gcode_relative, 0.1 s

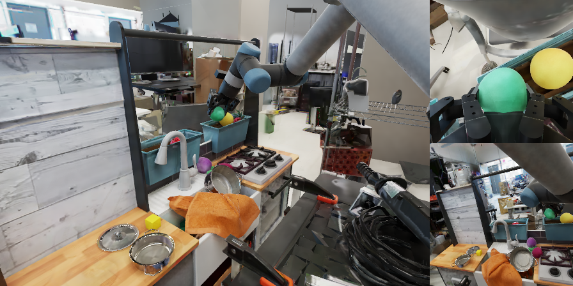R 817 -305 326, 52 0 -85, -36 -90 -23, 53. Camera 181 459 550, 61 -72 -34, -76 -65 0

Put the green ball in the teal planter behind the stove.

G91 G1 X1.4 Y0.0 Z-5.2 A0.0 B0.0 C0.0 S12.8
